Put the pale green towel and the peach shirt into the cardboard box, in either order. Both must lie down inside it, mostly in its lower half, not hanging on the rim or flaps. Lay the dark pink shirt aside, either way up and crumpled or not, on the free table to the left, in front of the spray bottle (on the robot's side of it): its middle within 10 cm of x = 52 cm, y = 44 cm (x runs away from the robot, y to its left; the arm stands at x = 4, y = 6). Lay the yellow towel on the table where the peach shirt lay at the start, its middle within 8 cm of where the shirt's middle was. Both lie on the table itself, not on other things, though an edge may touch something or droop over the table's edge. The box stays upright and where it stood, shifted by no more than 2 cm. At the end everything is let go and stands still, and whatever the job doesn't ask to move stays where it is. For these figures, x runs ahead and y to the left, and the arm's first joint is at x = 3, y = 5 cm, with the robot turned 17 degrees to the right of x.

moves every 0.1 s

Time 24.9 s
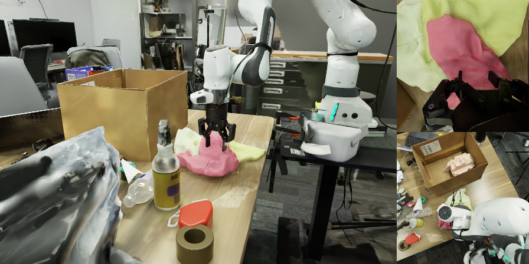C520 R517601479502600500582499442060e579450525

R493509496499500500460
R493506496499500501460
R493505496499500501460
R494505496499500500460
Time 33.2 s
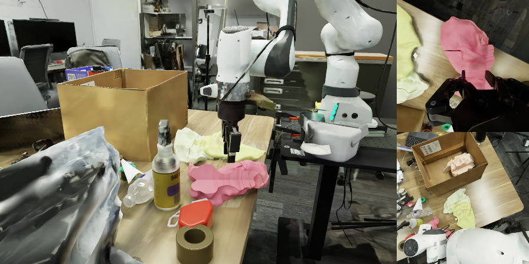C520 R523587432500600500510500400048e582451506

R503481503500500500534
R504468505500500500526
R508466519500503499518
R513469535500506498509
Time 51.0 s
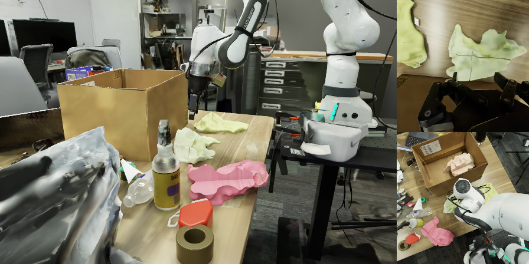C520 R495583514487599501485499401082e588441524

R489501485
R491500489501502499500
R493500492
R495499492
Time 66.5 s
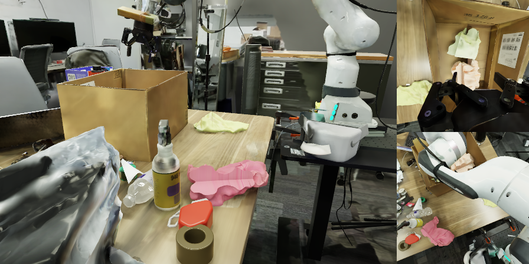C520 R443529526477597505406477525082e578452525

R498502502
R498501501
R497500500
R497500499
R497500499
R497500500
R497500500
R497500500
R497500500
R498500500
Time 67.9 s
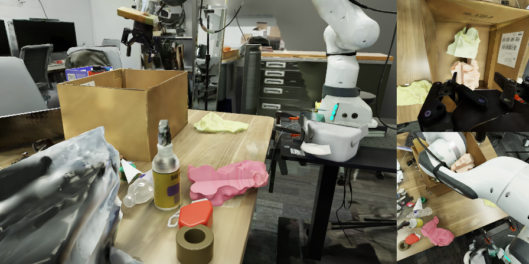C520 R443529526477597506406476525082e578452525

hold
hold
hold
hold
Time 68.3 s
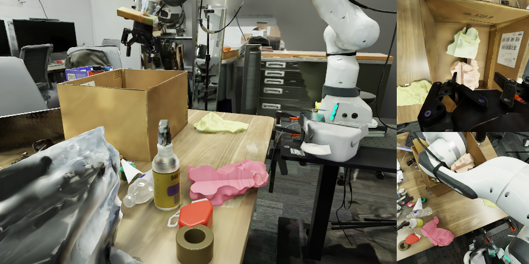C520 R443529526477597506406476525082e578452525

hold
hold
hold
hold
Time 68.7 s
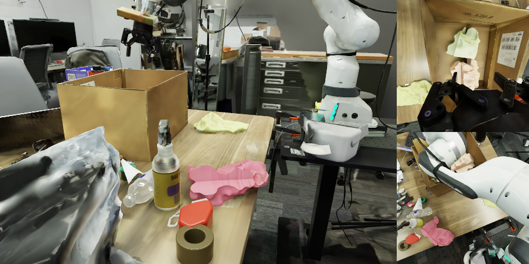C520 R443529526477597506406476525082e578452525

done
